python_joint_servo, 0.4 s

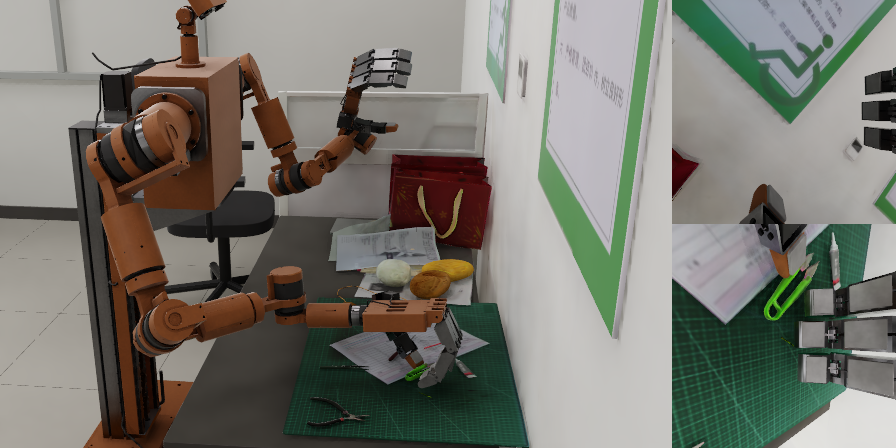R joints 116 -64 -137 -89 -62 46 84, 552 -323 23, 1 -2 -100, -55 84 -3, 24, tips -135 -55 128, -131 -91 123, -99 -111 122, -78 -136 109. L joints -113 -96 -158 96 -127 -122 -66, 460 401 409, 93 2 -38, 38 -2 92, 121, tips -131 38 143, -217 178 106, -191 209 105, -162 233 93. Camera 517 -1776 866, -10 93 -34, 99 10 0
right.servo_j([2.032, -1.119, -2.398, -1.547, -1.078, 0.810, 1.472])
right.gripper.move(0.024)
right.move_thumb(-0.135, -0.055, 0.128)
right.move_index(-0.131, -0.091, 0.123)
right.move_middle(-0.099, -0.111, 0.122)
right.move_ring(-0.078, -0.136, 0.109)
left.servo_j([-1.971, -1.671, -2.749, 1.672, -2.212, -2.122, -1.155])
left.gripper.move(0.121)
left.move_thumb(-0.131, 0.038, 0.143)
left.move_index(-0.217, 0.178, 0.106)
left.move_middle(-0.191, 0.209, 0.105)
left.move_ring(-0.162, 0.233, 0.093)

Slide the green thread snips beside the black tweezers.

right.servo_j([2.012, -1.111, -2.395, -1.574, -1.079, 0.826, 1.460])
right.gripper.move(0.023)
right.move_thumb(-0.135, -0.055, 0.129)
right.move_ring(-0.077, -0.136, 0.109)
left.servo_j([-1.974, -1.661, -2.750, 1.667, -2.213, -2.122, -1.157])
left.move_thumb(-0.132, 0.038, 0.143)
left.move_index(-0.216, 0.178, 0.107)
left.move_middle(-0.191, 0.208, 0.106)
